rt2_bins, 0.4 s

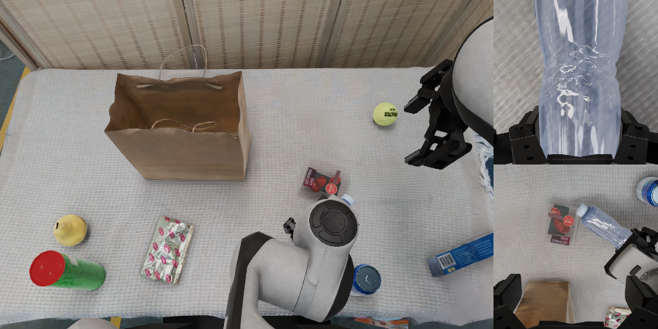R 382 -272 404, 3 17 -98, -99 15 -1, 85. L 260 -154 67, 5 -4 -100, -68 -74 0, 54. Camera 134 -19 866, 39 1 -92, 1 -100 -1

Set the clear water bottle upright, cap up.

0 110 157 110 128 128 128 0 140 149 141 82 119 84 211
